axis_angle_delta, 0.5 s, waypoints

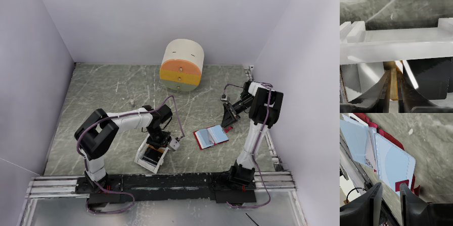R 289 -303 37, -27 74 -61, 21 -58 -79, 23. L 170 44 29, -32 -32 -89, -86 50 13, 6. Camera -175 35 938, 51 -5 -86, -3 -100 4

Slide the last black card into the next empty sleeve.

right position: 0.0 0.0 0.0; rotation: -0.36 -0.89 0.29 0.1; gripper: 2.4
left position: -0.4 0.3 -0.1; gripper: 0.0
